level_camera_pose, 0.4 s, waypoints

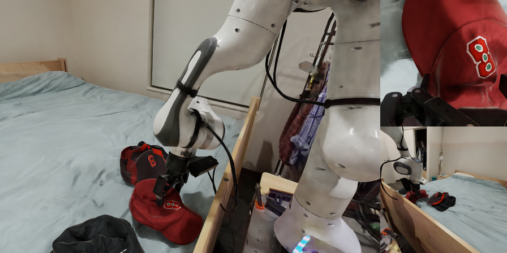R -26 493 480, -18 96 -22, -54 -29 -79, 87. Camera 573, 4 42 91, 100 -10 0
R494623370482596478446471421087

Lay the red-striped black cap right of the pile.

R495610374483596477446471421088
